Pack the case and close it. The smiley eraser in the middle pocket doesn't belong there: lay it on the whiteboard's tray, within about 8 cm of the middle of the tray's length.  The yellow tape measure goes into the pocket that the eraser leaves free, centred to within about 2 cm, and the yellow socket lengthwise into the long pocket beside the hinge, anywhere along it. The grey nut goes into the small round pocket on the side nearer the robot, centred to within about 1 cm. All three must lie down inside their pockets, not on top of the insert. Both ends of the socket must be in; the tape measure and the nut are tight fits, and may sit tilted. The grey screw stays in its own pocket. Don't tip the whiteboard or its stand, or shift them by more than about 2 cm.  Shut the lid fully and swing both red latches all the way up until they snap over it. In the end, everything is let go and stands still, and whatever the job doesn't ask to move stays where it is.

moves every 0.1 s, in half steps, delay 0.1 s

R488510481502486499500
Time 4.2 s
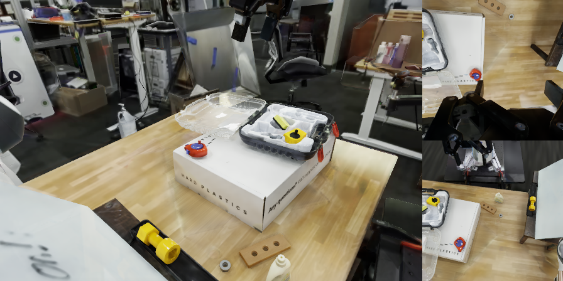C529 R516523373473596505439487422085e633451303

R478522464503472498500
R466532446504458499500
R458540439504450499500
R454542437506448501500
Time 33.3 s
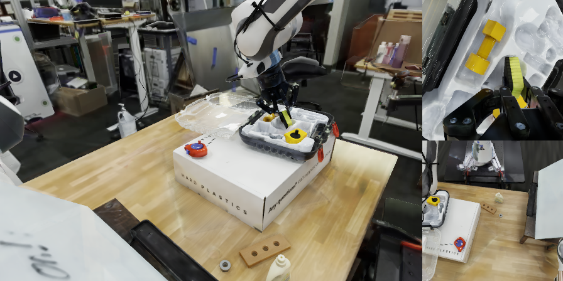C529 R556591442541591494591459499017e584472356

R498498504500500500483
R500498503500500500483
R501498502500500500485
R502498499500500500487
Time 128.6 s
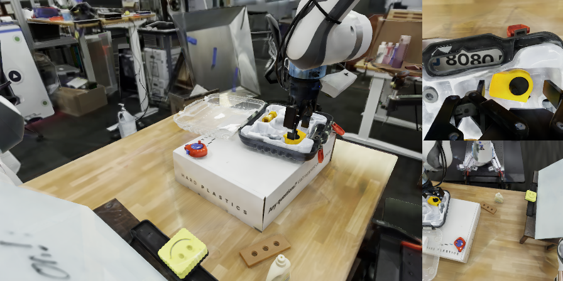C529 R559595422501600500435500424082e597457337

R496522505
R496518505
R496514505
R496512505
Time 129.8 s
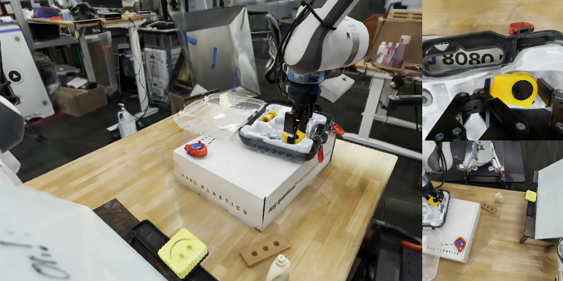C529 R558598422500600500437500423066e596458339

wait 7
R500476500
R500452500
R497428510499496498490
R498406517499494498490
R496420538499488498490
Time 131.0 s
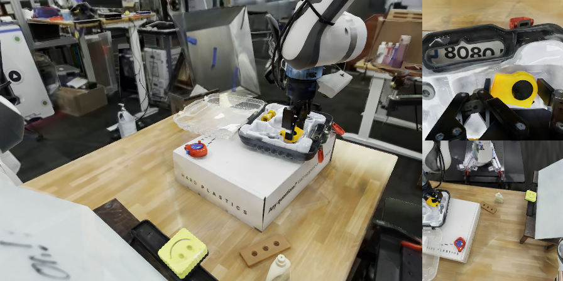C529 R556593424499600500438499422066e597458339

R496440551500484497490
R502466542499486496490
R501488537499486496490
R498500534498488494490
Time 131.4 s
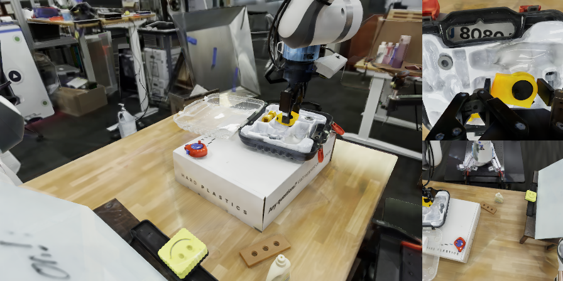C529 R555586432498600501443500418066e597458339

R496502534496488495490
R494500522498492497490
R493498518496494498490
R493496513496496498490
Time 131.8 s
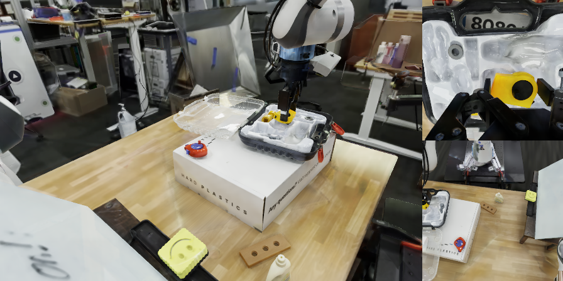C529 R554587437500600501447501415066e594460342

R493492510497496500490
R491492512497494500490
R493492510497494500490
R493492510497494500490
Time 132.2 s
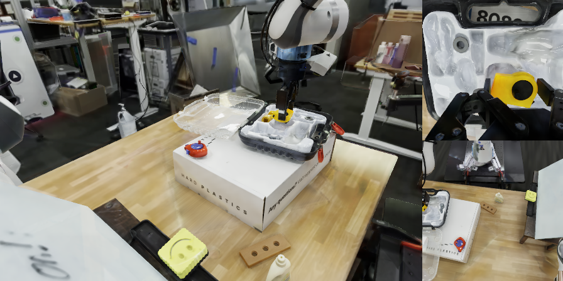C529 R553587440500600501449501414066e593461344

R495492506
R496492501
R498492497
R498490494
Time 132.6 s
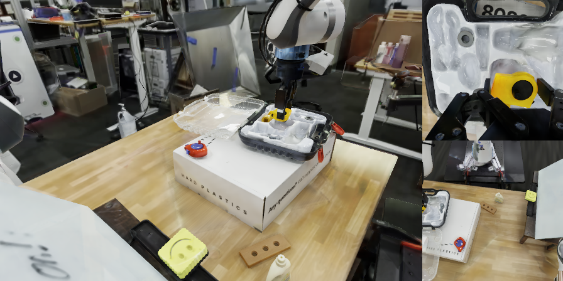C529 R553588442500600502451502413066e592462345

R498490491
R498490491
R500492493
R501494494
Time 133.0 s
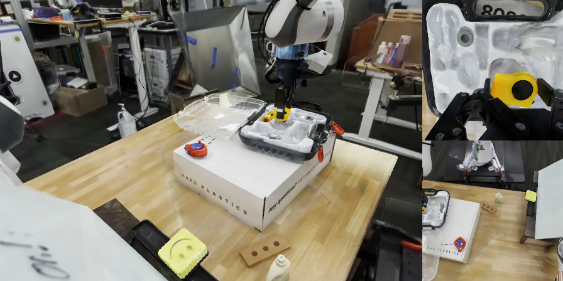C529 R553587441501600500451500413066e592462346

R501494494
R502494496
R502494496
R502496496
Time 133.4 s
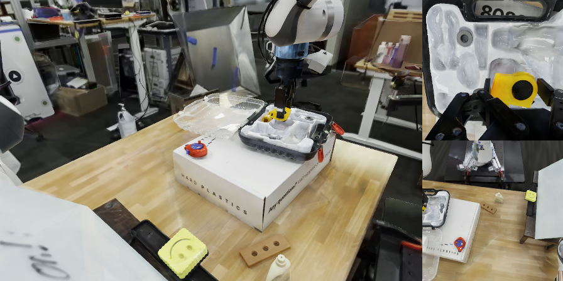C529 R553587441500600500451500413066e592462345

R502498496
R502500496
R502502496
R502502496
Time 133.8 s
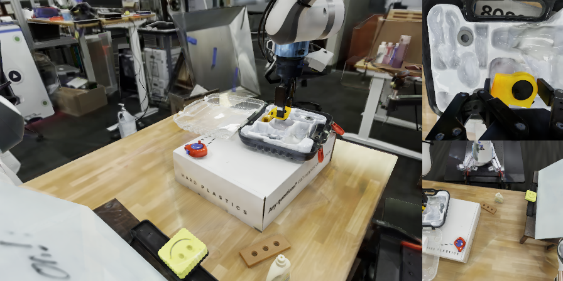C529 R553586441500600500451500413066e592462345

R502504496
R502502496
hold
hold
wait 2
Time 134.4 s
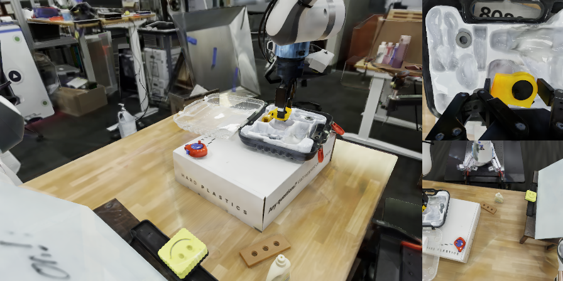C529 R553586441500600500451500413066e592462345

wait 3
R500514503
R500524503
R498530504
R498534507
R497536512
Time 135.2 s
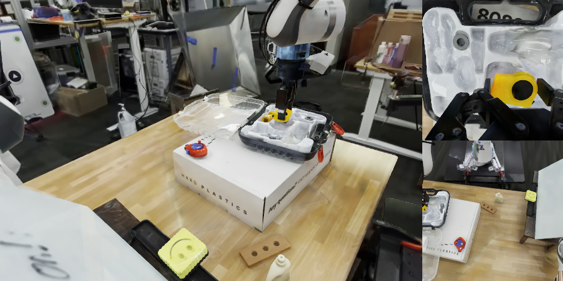C529 R553588439500600499451499413066e592462345

R497536512
R497532515
R497530515
R497530515
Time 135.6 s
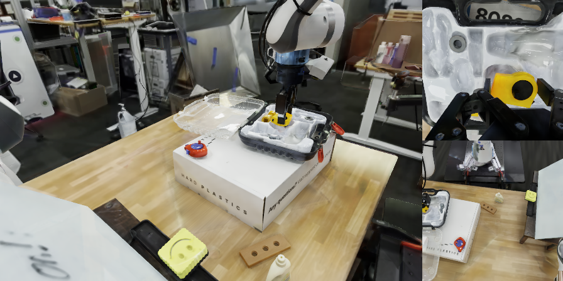C529 R553591439501600499451500413066e591463346

R495526514
R495522514
R495518514
R498514514
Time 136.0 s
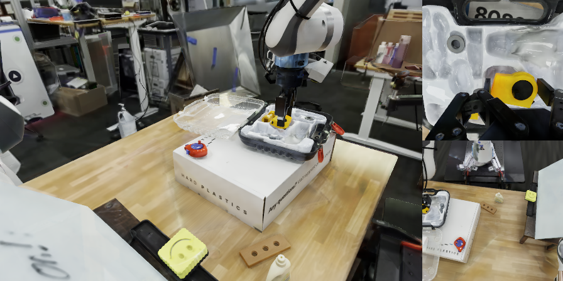C529 R553593439501600499450500413066e591463347

R498512514
R497512512500498500514
R497508510500498500514
R496504508500498500514
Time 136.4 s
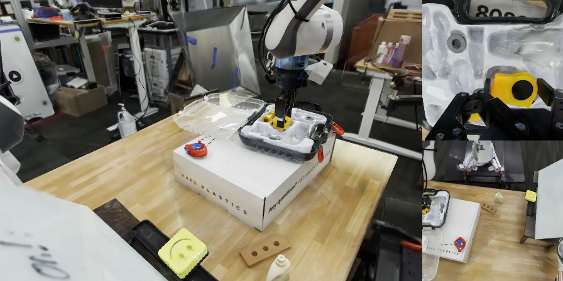C529 R553594440500600500451500413071e590464347

R496504508500498500508
R498500507
R496498505
R500496503
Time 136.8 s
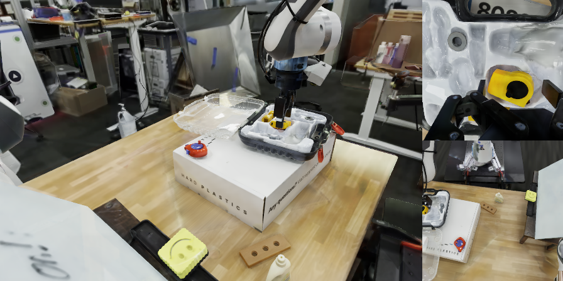C529 R553595441500600500451500413079e590464348

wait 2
R502498496
R501498494
R501498494
R501498494
R501498494
R502498496
R502498496
R502498496
R502498496
hold
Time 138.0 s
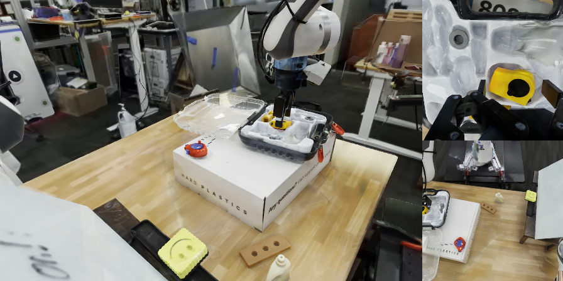C529 R553595441500600500451500413079e590464348

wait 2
R502470499502496499500
R500440500502492499500
R494406499505480496500
R492382499510470493500
R482392499513460487500
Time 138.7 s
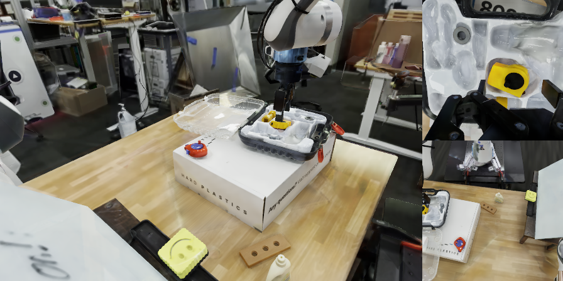C529 R551585441500600501457500410079e592462345

R474414495513454485500
R464444495514450482500
R459466496514448479500
R457478500514448479500
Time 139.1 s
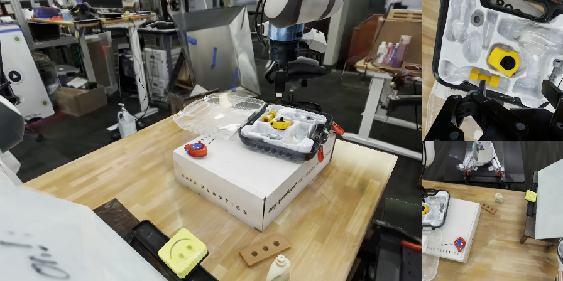C529 R546573440504600507480508402079e595458340

R454482503514446479500
R454480505514446479500
R453480508514446479500
R453480508516446478500
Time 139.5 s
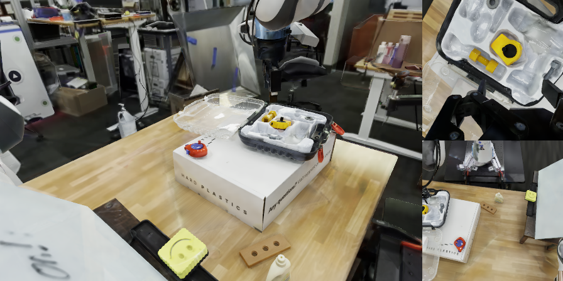C529 R539571439510598515507514401079e594458338

R450480508516446478500
R448482507516448478505
R445484507514448479505
R443486508513448477500
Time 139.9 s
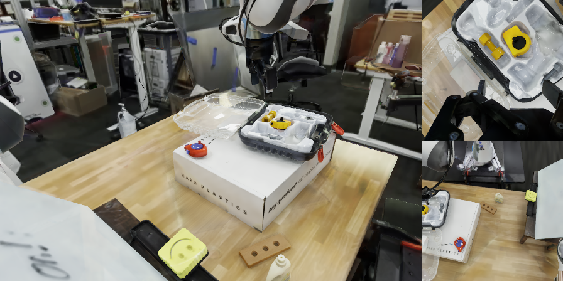C529 R532567438514596523534518407084e592458337

R443490511513446477500
R441494512513446475500
R439498512512448473500
R434500513512448470500
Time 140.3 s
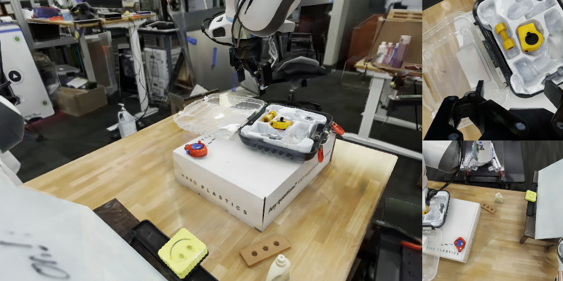C529 R525565438516593532558517420084e590459336

R434502513512450470500
R433504514511450469500
R431506512510450467500
R431508512510452467500
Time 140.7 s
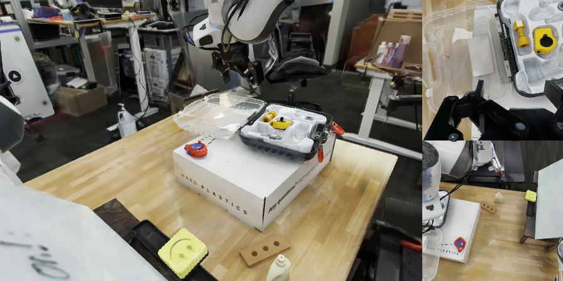C529 R517565437520590539578510438084e586461336

R429508512512452466500
R427510513510452464500
R426512512510452464500
R424512513510454464500
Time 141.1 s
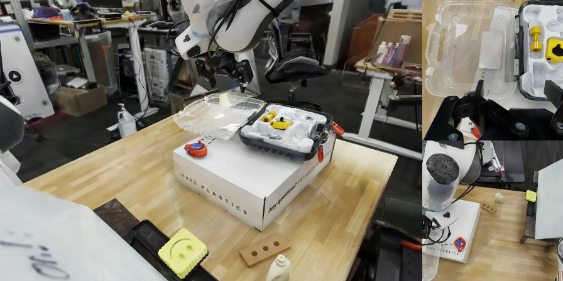C529 R509565437523585547591498458084e581464337

R424514513510454464500
R424514513509454463500
R424516513509454463500
R425516514511454461500
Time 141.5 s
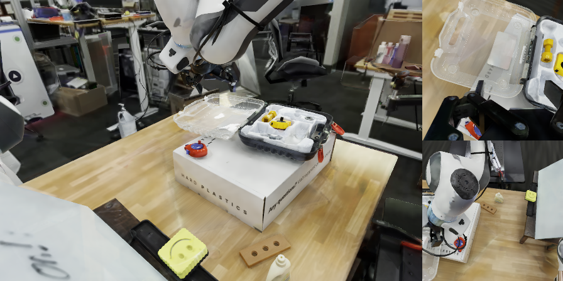C529 R501566437526580554596483479084e575468338

R428518515511454461500
R429522516510456460500
R432524517508458458500
R432526520508458458500
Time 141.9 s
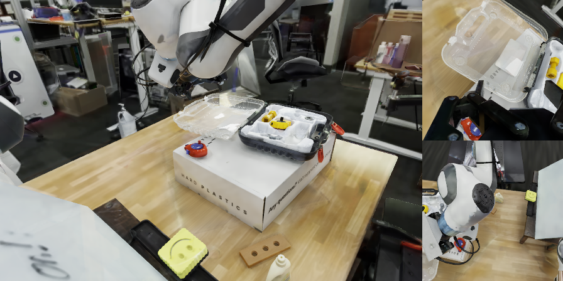C529 R493568437528574561594465499084e569473338

R433528521507458457500
R434530523507460457500
R437532523506460455500
R438534525507462454500
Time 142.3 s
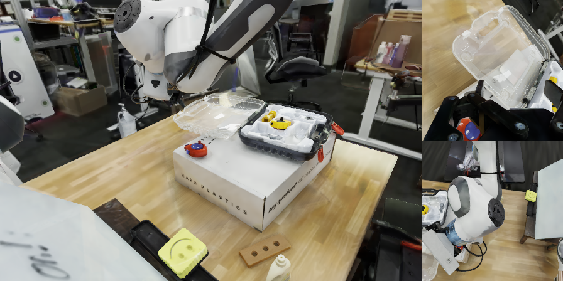C529 R487571439530568567583447516084e563479339

R438536525507462454500
R441536525507462454500
R441538525507462454500
R442538527507464454500
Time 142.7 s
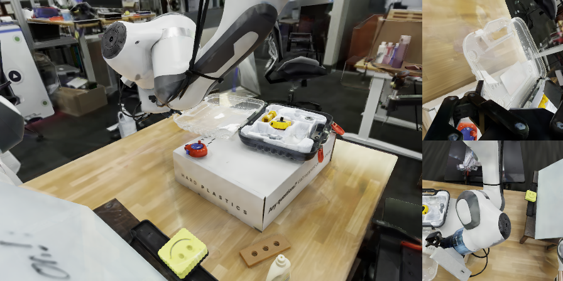C529 R482575442532560573565430529084e557487341

R442538527507464454500
R444544528508464451500
R446550531508462451500
R454556533508468458500
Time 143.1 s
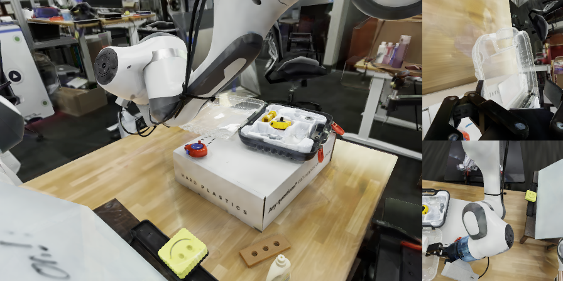C529 R478581446533553578542418538084e552495342

R463558534507474467500
R470552530508480474500
R473534524508484481500
R475528520507486487500
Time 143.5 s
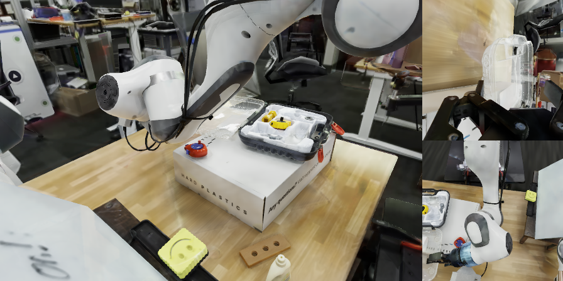C529 R477588450533549581527413541084e549503344

R477524515507488490500
R478524514507490492500
R479524516507490492500
R480522513506490495500
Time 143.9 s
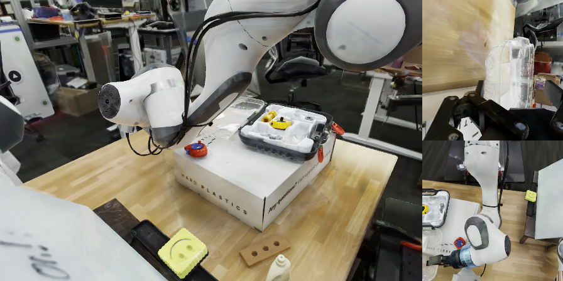C529 R477591451533547582523412541084e548506345

R480522513506490495500
R479524511506490495500
R479524511505490494500
R477520510506490495500
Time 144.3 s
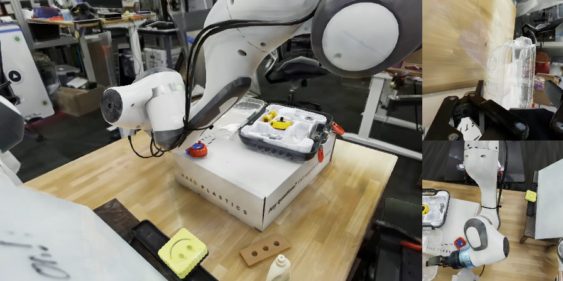C529 R477593452534547582522412541084e548508345

R476516508506490495500
R476512505506490498500
R475510504506490498500
R475508504506490498500
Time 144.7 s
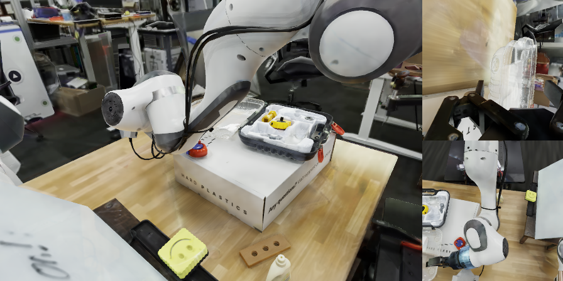C529 R477594453534546582521411541084e548510345

R475508504506490498500
R478510501504492499500
R482510499503494500500
R487506500
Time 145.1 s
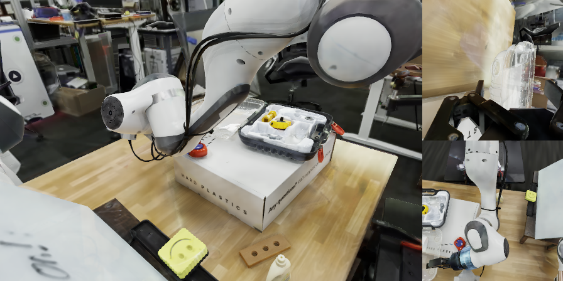C529 R475595453532544584518410540084e547511345

R493500500
R498496501
R501496502
hold
